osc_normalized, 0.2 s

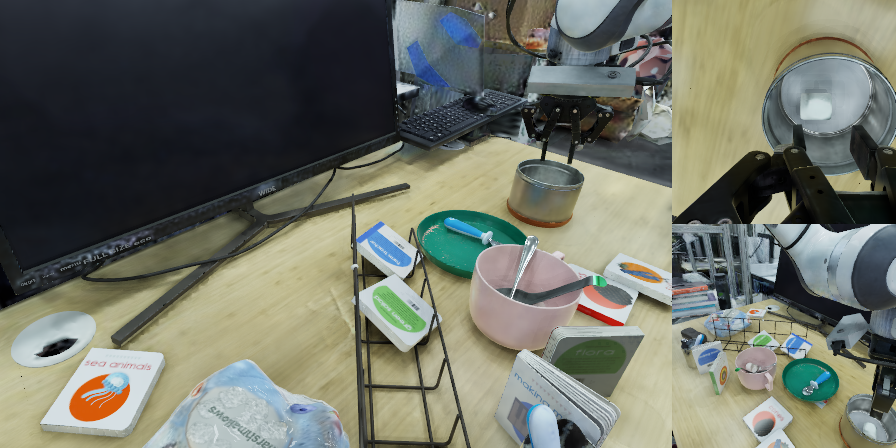R 570 -300 122, -5 -14 -99, 94 32 -10, 39. Camera 351 502 432, 57 -62 -54, -72 -69 3

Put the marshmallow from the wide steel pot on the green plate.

[-0.003, -0.040, -0.108, 0.040, 0.028, 0.107, 0.13]
